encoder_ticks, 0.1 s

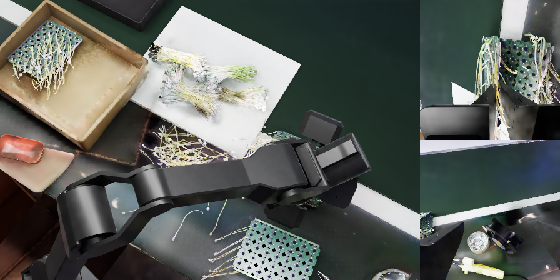R joints 0 69 73 -43 1 0, 354 -232 284, 78 -1 -63, -1 -100 1, 86. L joints -28 113 87 -37 -23 50, 448 69 95, 54 15 -82, -78 -25 -56, 2. Camera 76 -55 975, 30 28 -91, 69 -73 0
2049,2835,2880,1561,2056,2048,86,1730,3337,3034,1628,1786,2616,2

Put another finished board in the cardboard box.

2049,2835,2880,1561,2056,2048,86,1739,3347,3074,1603,1789,2628,0
